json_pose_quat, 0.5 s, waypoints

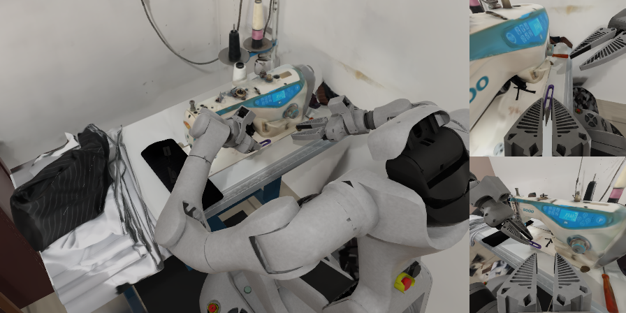R 456 -240 123, 74 42 -52, 49 -87 -1, 46. L 524 -112 79, 16 -66 -74, -98 -21 -2, 20. Camera -185 477 1000, 56 -39 -73, -58 -81 -1
{"right": {"position": [0.456, -0.240, 0.123], "rotation": [0.128, -0.843, -0.219, -0.474], "gripper": 0.046}, "left": {"position": [0.524, -0.112, 0.079], "rotation": [0.221, 0.723, -0.588, 0.287], "gripper": 0.020}}

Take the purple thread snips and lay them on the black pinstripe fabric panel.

{"right": {"position": [0.471, -0.204, 0.139], "rotation": [0.175, -0.811, -0.328, -0.452]}, "left": {"position": [0.498, -0.046, 0.120], "rotation": [0.191, 0.717, -0.620, 0.254], "gripper": 0.000}}
